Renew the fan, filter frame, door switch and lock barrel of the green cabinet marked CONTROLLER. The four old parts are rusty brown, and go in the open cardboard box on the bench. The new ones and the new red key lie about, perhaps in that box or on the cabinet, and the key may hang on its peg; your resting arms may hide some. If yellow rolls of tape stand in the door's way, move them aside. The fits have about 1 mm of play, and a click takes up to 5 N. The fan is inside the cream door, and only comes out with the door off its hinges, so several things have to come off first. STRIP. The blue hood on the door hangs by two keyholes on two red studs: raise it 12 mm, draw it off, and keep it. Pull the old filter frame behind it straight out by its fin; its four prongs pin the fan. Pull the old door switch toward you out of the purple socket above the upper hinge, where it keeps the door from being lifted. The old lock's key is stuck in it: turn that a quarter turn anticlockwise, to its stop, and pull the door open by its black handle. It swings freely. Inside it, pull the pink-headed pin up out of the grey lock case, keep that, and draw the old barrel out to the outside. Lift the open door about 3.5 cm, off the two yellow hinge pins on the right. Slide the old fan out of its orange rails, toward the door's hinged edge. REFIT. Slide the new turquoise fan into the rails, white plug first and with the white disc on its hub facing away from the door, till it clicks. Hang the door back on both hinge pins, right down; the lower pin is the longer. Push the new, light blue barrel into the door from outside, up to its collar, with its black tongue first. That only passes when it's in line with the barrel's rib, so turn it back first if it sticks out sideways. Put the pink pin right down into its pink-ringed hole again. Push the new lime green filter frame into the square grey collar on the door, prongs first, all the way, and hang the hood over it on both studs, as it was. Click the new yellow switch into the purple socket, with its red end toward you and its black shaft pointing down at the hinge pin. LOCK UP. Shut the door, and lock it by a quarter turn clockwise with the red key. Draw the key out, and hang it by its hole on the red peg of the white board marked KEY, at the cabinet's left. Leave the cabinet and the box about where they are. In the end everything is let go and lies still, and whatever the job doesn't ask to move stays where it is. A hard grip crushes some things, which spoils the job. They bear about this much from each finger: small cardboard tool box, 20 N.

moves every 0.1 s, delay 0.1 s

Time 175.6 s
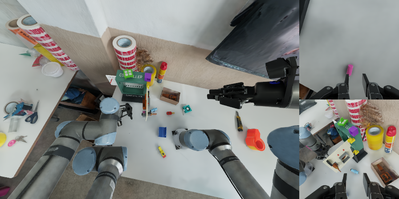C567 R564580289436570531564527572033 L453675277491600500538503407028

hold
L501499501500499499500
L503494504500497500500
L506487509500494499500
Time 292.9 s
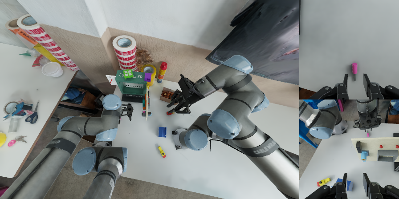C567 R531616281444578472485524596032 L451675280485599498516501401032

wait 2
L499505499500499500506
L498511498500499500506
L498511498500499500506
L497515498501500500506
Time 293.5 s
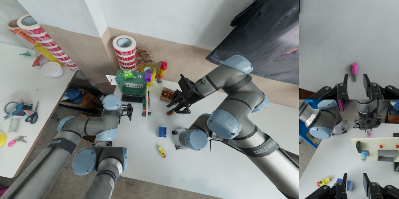C567 R531616281444578472485524596032 L451677280486599498517500401037

L497517498
L497520498501500499500
L497517498
L497518499
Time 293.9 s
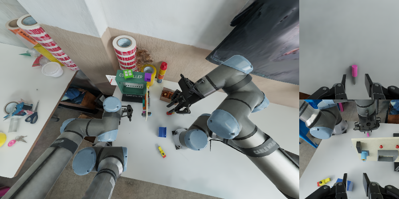C567 R531616281444578472485524596032 L450680280486599499517501401038

L497519499
L497518499
L497519499
L497519499
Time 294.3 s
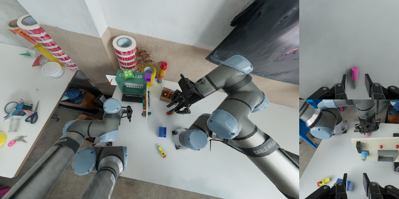C567 R531616281444578472485524596032 L450685279486599499517501401038

L498515500
L498514500
L498513500
L498512500
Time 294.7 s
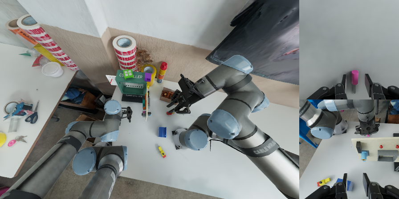C567 R531616281444578472485524596032 L449689279486599499517501401038

L499510500
L499507500
L500504500
L500502500501500500461
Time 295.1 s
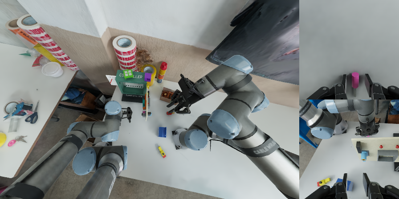C567 R531616281444578472485524596032 L449691279486599499517501401038

L500501500501500500461
L500500500501500500461
hold
L500499500500500500473
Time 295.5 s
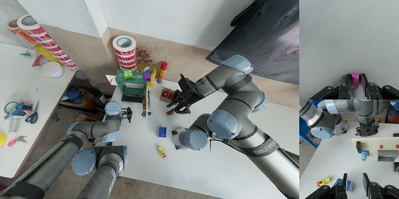C567 R531616281444578472485524596032 L449691279486599499517502401013

L500499500500500500486
L500500500500500500486
L500500500500500500486
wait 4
L500495501
L500491502
L500485502
L500480502
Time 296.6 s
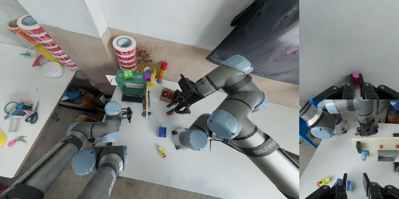C567 R531616281444578472485524596032 L449690279486599500517502401013

L500482501
L500482500
L500483500
L500487500
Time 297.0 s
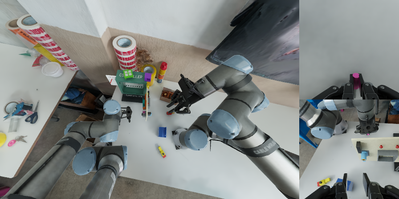C567 R531616281444578472485524596032 L449686279486599500517502401013

L500491500
L500494501
L500497501
hold
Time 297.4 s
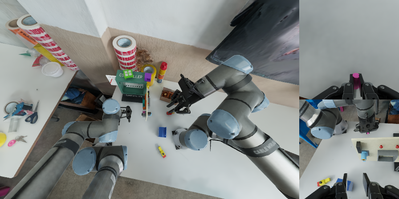C567 R531616281444578472485524596032 L449683279486599500517502401013

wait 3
L501501499499501500490
L504501497497503498490
L509502493492506494490
L515501488487510490490
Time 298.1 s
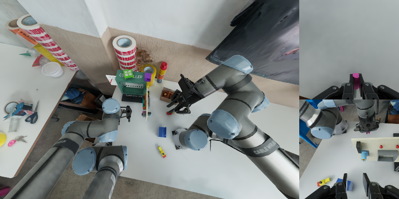C567 R531616281444578472485524596032 L449683279487599499515501401013

L522499483483514485490
L529495478479517480490
L536488475477519474490
L542480473475520468490
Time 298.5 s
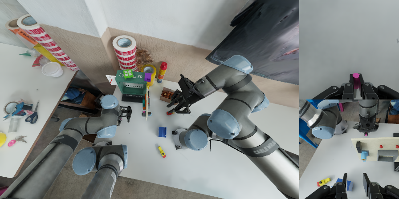C567 R531616281444578472485524596032 L455683275500599485502485401013

L548470474476520462490
L552459476477519457490
L555447481480516453490
L555436488483513450490
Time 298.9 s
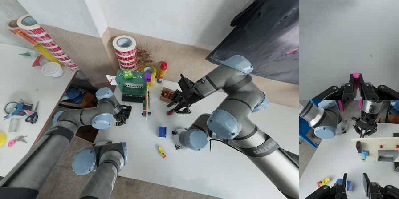C567 R531616281444578472485524596032 L467676269526589463478468408013

L555426497487509449490
L552418506491504448490
L547414516494499449490
L542412525497495452490
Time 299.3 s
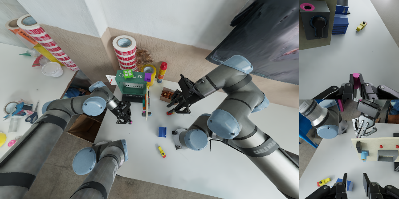C567 R531616281444578472485524596032 L480658268557567452458473413013

L535414532500491455490
L528419537502489460490
L521427538504488466490
L515437537504487472490
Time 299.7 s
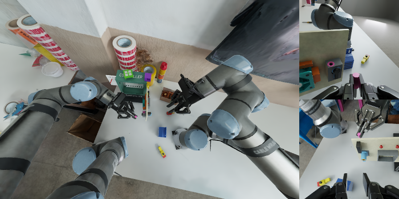C567 R531616281444578472485524596032 L488638276580541457457489410013

L510449532504489478490
L506463525503491485490
L503477516502494490490
L502487509501496495490
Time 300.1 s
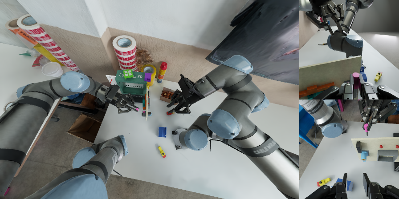C567 R531616281444578472485524596032 L490627283590528465464499407013

L501493505500498497490
L500496502
L500498501
hold
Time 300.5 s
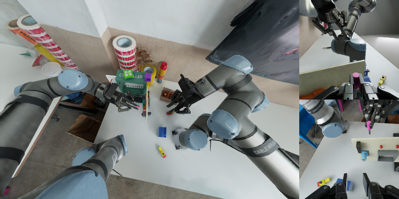C567 R531616281444578472485524596032 L490625284591526467466500406013

hold
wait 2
L504502499
L508503497
L512505496
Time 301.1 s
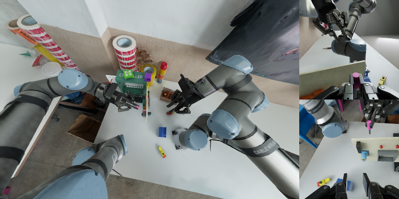C567 R531616281444578472485524596032 L491625285591526467466500406013

L514506495
L515506495
L512505496
L512505496499500501490
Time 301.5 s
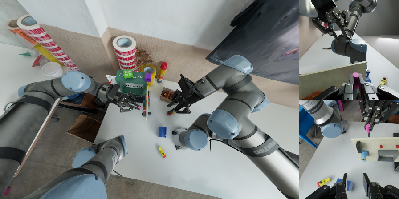C567 R531616281444578472485524596032 L494626284591526467466500406013

L511504496
L511504495
L509504496
L509504496
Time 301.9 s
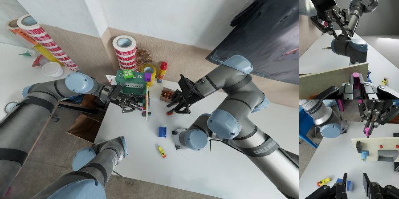C567 R531616281444578472485524596032 L496627283591526467466499406013

L509504496
L508503496
L508503497
L507503497
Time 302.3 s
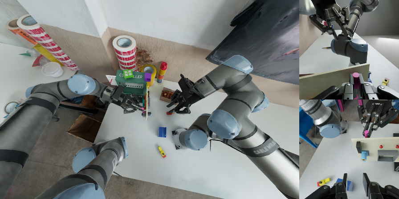C567 R531616281444578472485524596032 L498628283591526467466499406013

L506503497
L506503497
L505503497
L503503498
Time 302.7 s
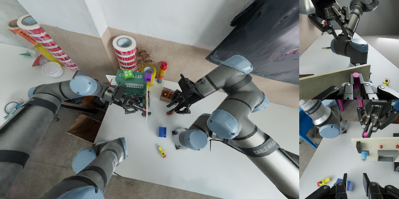C567 R531616281444578472485524596032 L499628282591526467466499406013

L502504498
L502504499
L502504499
L501504499
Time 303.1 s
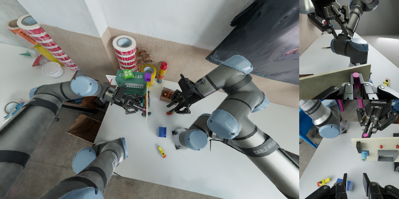C567 R531616281444578472485524596032 L500629282591526467466499406013

L501505499
L501505499
L501505499
L501504499
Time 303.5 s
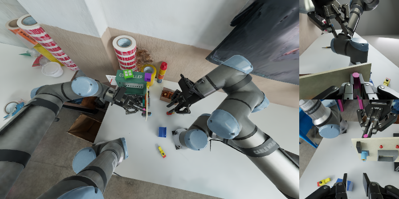C567 R531616281444578472485524596032 L500630282591526467466499406013

L501504499
L500504498
L500505498
L500504498
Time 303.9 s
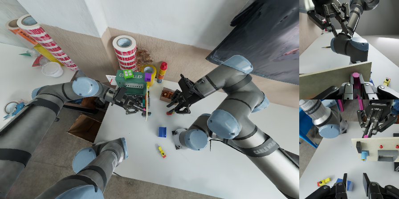C567 R531616281444578472485524596032 L500631282591526467466499406013

L500503499
L500502499
hold
hold
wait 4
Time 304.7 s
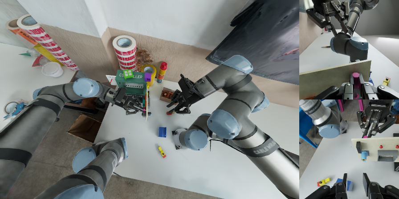C567 R531616281444578472485524596032 L500632282591526467466499406013

L500502500
L500505500
L500505500
L500506500
L500507500
L501507500
L501507500
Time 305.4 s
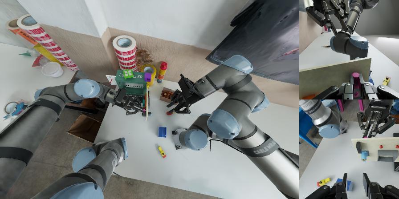C567 R531616281444578472485524596032 L500633282591526467466499406013

L501506500
L500506500
L500505500
L500504500
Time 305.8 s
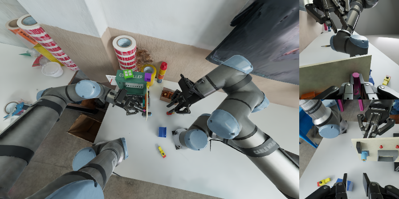C567 R531616281444578472485524596032 L500635282591526467466499406013

L500503500
L500503500
L500504500
L500504500
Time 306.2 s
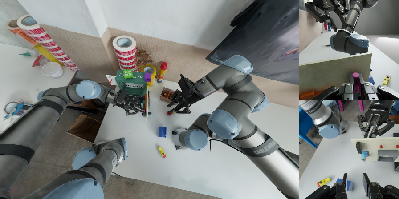C567 R531616281444578472485524596032 L500636282591526467466499406013

L500504500
L500504500
L500504500
L500504500
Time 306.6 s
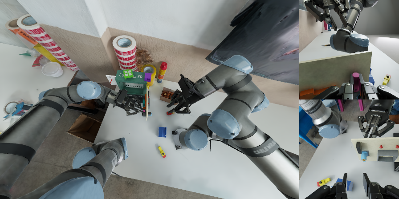C567 R531616281444578472485524596032 L500637282591526467466499406013

L500504500
L500504500
L500503500
hold
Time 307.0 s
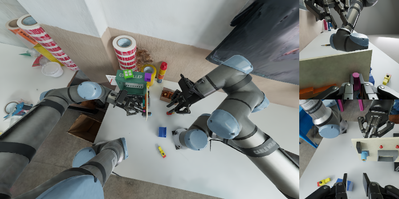C567 R531616281444578472485524596032 L500638282591526467466499406013

hold
hold
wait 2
L500500500499500501514
L500499500499500501513
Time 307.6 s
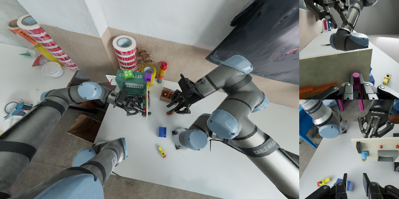C567 R531616281444578472485524596032 L500638282591526467466499406013

L500499500499500501513
L500499500500500500513
L501499500500500500508
hold
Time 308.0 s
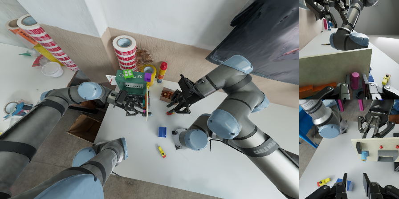C567 R531616281444578472485524596032 L500638282591526467466498406026

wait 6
L496499502
L493499503
L490498504
L489498505
L489497505
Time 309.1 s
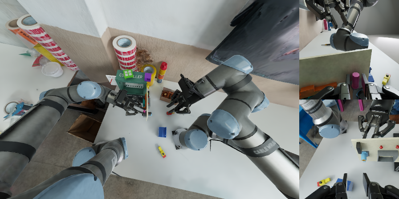C567 R531616281444578472485524596032 L498637282591526467466498406025

L490498505
L491498504
L491498504
L492498503
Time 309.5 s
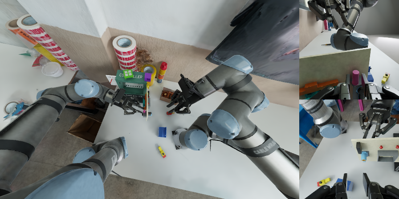C567 R531616281444578472485524596032 L496637283591526467466498406025

L492498503
L493498503
L493499502
L494499502
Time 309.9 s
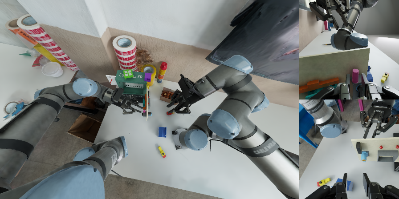C567 R531616281444578472485524596032 L495636284591526467466498406025

L494499502
L495499502
L495499502
L495499502
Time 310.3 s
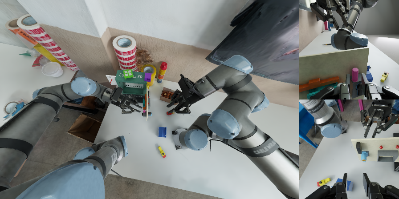C567 R531616281444578472485524596032 L494636284591526467466498406025

L495499502
L496500501
L497497501
L498495500
